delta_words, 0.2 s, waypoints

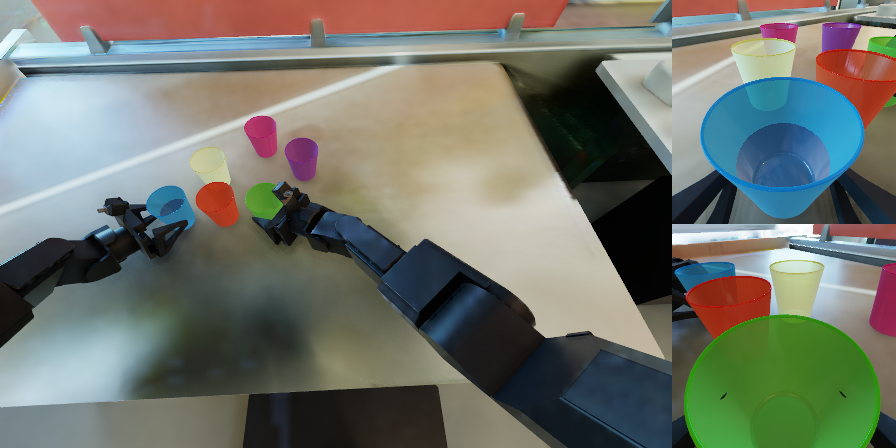R -155 564 364, -84 25 48, 50 1 87, 69. L -362 567 347, 61 26 75, 77 0 -63, 67. Base. Camera 602, 0 87 50, 100 0 0

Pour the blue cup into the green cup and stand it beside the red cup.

R left 5 up 1 near 2 tipaway 0 close 8 L left 3 down 4 near 1 tipaway 0 close 7 B500500500
